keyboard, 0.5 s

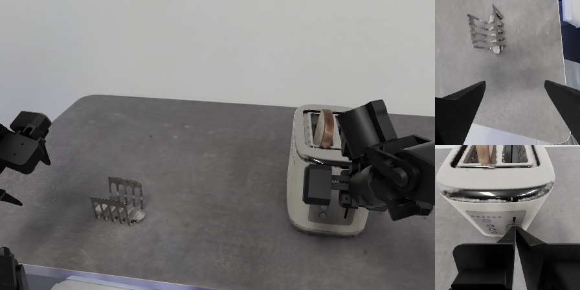R 235 411 538, 10 66 74, 99 1 -15, 0. L -339 416 584, 25 91 34, -34 41 -85, 85. Camera 547, 0 50 86, 100 0 0

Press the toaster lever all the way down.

R> f18 w1
